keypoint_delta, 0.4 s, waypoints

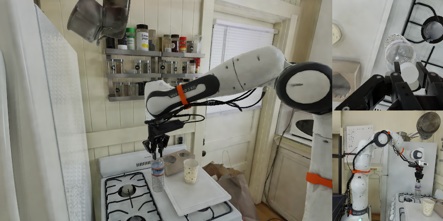R -36 379 679, 4 100 0, -79 3 -61, 28. Camera 659, 0 23 97, 100 -1 0

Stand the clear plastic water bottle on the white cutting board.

R557496546469502482513499515
